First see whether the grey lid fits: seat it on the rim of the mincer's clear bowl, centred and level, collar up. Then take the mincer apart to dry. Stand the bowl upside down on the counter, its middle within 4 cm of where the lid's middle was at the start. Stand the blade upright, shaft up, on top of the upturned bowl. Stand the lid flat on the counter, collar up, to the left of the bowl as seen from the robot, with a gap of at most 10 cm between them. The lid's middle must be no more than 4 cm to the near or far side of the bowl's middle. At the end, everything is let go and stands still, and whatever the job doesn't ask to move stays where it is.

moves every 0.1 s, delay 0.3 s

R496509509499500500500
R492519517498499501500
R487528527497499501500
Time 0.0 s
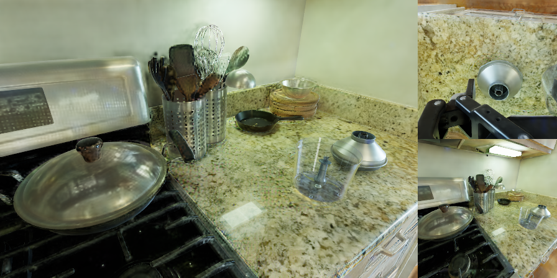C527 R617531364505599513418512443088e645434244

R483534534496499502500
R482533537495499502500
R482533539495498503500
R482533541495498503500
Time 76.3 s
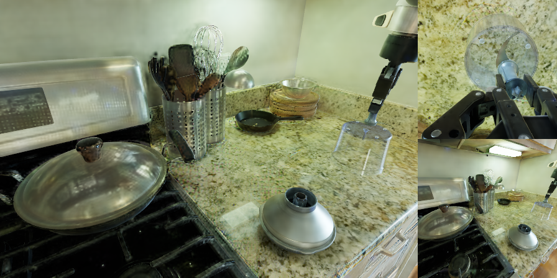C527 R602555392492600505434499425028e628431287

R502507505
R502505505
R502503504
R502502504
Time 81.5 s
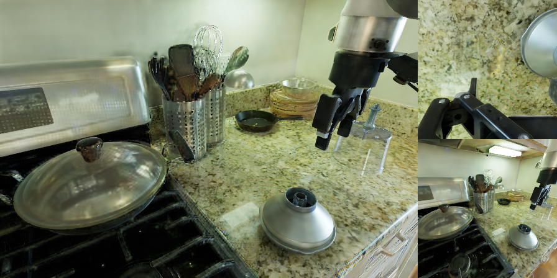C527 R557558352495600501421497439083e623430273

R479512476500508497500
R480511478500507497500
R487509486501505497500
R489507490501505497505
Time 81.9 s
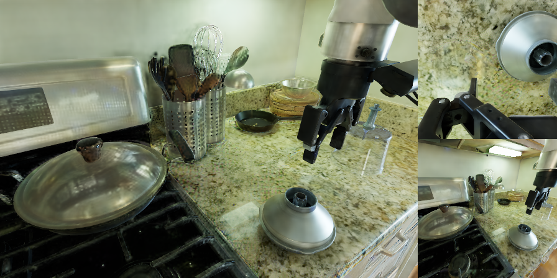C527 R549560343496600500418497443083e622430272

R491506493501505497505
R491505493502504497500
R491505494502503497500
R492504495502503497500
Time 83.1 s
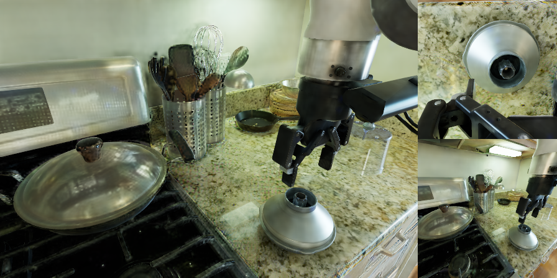C527 R539564333498600498413497450088e618431275

R501502501502502498500
R501501501
hold
R501501502
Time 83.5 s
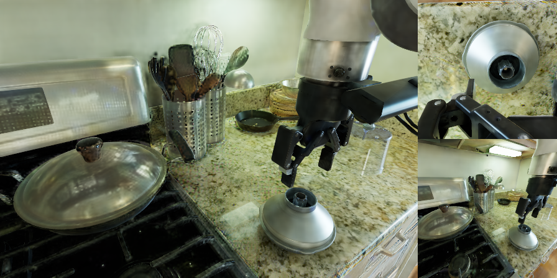C527 R539564333498600499413498451088e618431275

R501500502
R501500502
R501500502
hold
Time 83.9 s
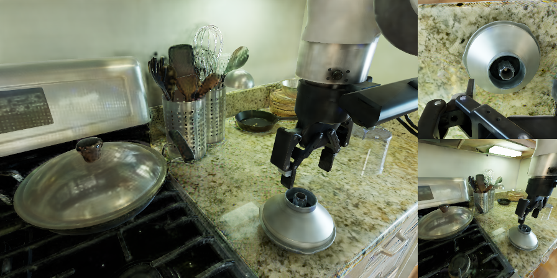C527 R539564333499600500413500452088e618431275

hold
hold
hold
hold
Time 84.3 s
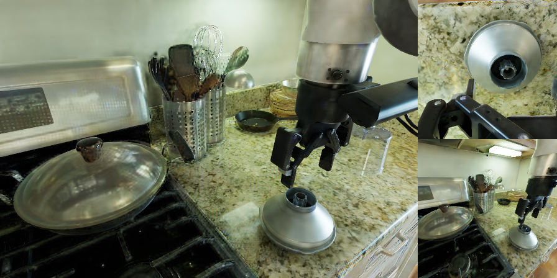C527 R540564333500600500412500452088e618431275

R500509500500499500490
R500517500500499500490
R500522499500500500492
R501522498
R502520498499501500491
R503516498500500500491
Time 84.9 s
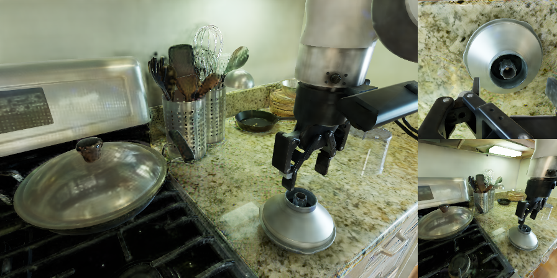C527 R539566333499600501413500451078e617431277

R503513498500500500493
R503512498
R503511498
R504511498
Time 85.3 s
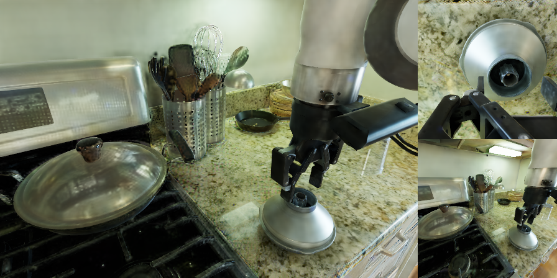C527 R539572333499600500413499451069e614432281

R504510499
R505507499
R505505499
R505502499
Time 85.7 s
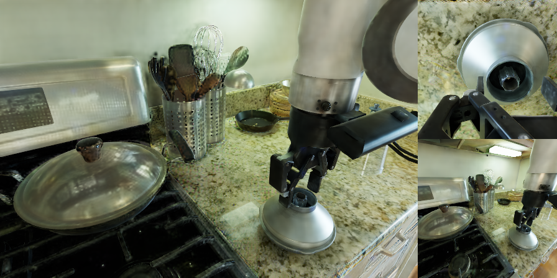C527 R538574333499600500413499450069e613433284

R505501499
R505501499
R505501499
R505501499
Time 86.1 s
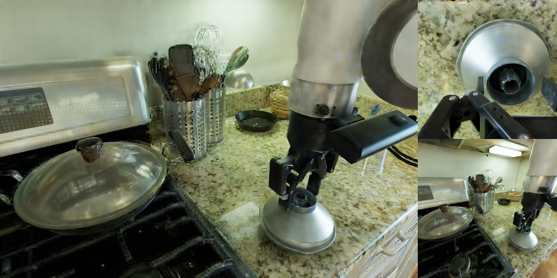C527 R538576333499600499413499450069e613433285

R504500499
R503499500
R502498500
R501498501
R501498500
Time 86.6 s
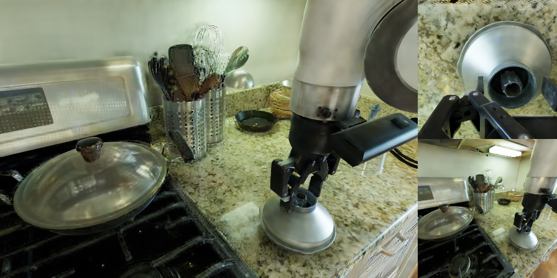C527 R539576333499600499413499451069e613433285

R501498500
R500498499
R500498499
hold
hold
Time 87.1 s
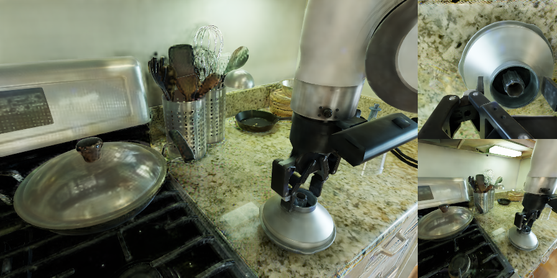C527 R539576333499600500413499451069e613433285

hold
hold
hold
hold
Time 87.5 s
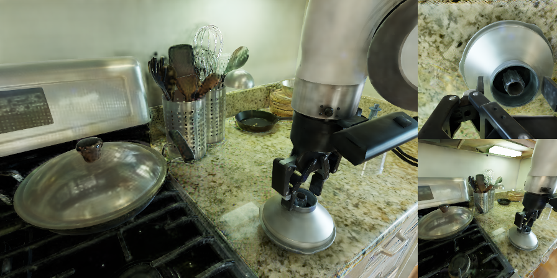C527 R539576333499600500413500451069e613433284

hold
R500500500500501499460
R500500500500501499460
R500500500500500499460
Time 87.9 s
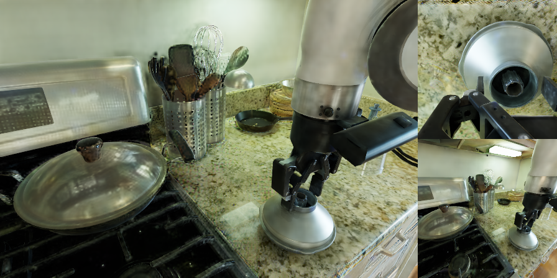C527 R539576333499600500413500451069e613433284

R500500500500500500460
R500500500499500500460
R500500500499500500460
hold
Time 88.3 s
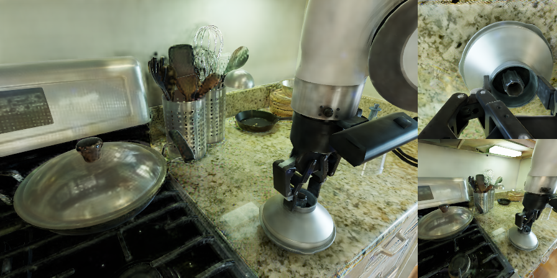C527 R539576333500600500413500451057e613433284

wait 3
R502492503
R505484507
R511478518
R515473529
R515474530
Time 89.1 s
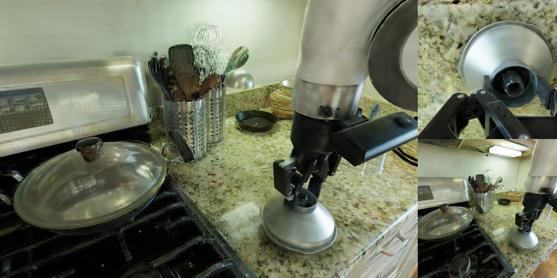C527 R540576333500600500412500452057e613433284

R518479535
R520484537
R522488539
R523493541
